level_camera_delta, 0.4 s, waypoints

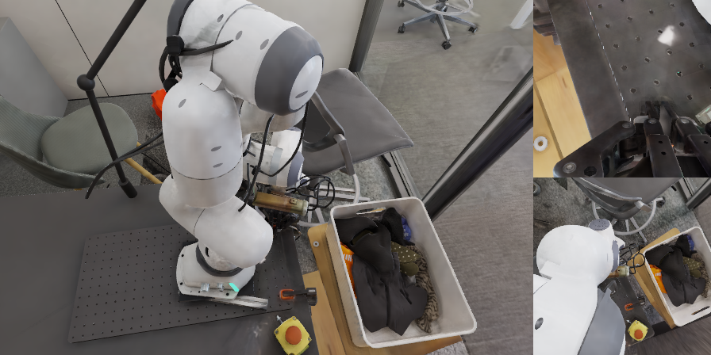R 21 895 393, -11 87 -49, -98 0 22, 11. Camera 1028, 0 83 56, 100 0 0

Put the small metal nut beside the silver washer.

R503479499500500500490
